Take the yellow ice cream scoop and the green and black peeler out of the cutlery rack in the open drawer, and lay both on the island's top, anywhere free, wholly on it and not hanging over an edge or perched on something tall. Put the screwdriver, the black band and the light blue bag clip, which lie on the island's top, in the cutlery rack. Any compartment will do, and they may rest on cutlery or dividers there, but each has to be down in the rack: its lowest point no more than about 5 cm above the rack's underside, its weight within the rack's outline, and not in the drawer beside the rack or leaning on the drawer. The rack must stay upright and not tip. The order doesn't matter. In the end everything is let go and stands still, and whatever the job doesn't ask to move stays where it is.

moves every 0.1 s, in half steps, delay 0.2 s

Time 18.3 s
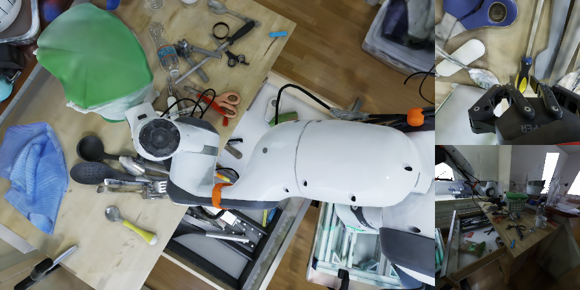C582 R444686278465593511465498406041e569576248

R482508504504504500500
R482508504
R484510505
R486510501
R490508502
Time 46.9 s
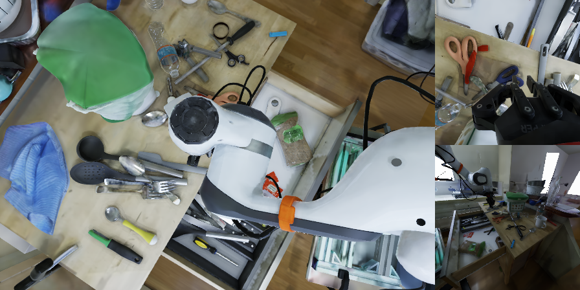C582 R489670278494600504476502403027e596558239

R586494648499478502500
R585494650499478502500
R585494650497478501500
R585494650497478501500
R584492652496478498500
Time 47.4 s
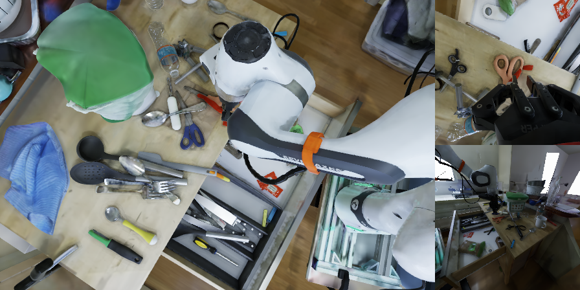C582 R509670306495600503487502401027e602557242

R580492656496478498500
R575494661496478498500
R572500666496478498500
R570502669496480498500
R571504672497480496500
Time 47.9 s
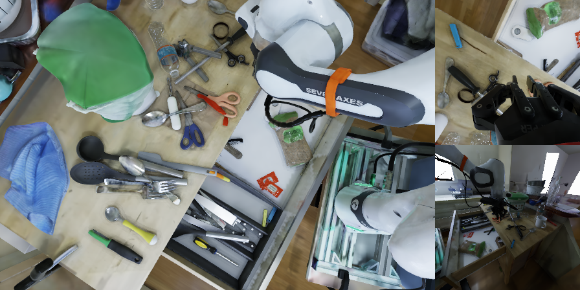C582 R530669332497600502498502400027e604558248

R569504668497480496500
R564506664497480496500
R545506640496482498500
R531504616498484499500
R507504581497488501500
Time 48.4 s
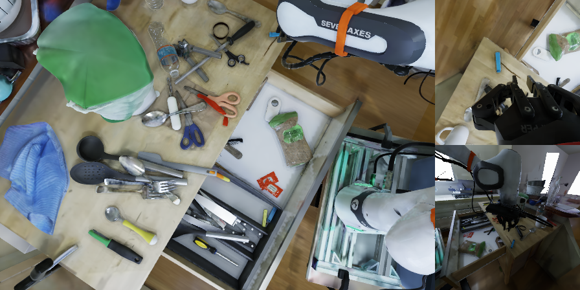C582 R548669359500600501508501400027e602562259

R490502553499490502500
R481500535499492502500
R480498525499494502500
R481496524
R481496522
